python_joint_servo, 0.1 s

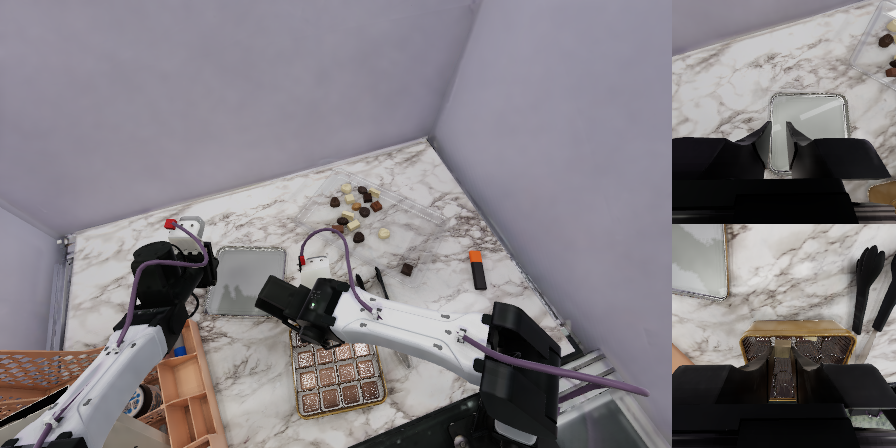R joints 47 113 87 -52 17 54, 290 -28 73, 35 -5 -94, -17 -99 -2, 24. L joints -14 113 72 9 6 4, 516 169 97, 80 -29 -53, -35 -94 0, 26. Camera 125 -10 756, 50 -17 -85, -34 -94 -1
right.servo_j([0.825, 1.971, 1.518, -0.902, 0.301, 0.950])
right.gripper.move(0.024)
left.servo_j([-0.245, 1.973, 1.256, 0.165, 0.103, 0.062])
left.gripper.move(0.026)

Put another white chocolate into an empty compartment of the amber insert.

right.servo_j([0.826, 1.984, 1.500, -0.889, 0.300, 0.941])
right.gripper.move(0.039)
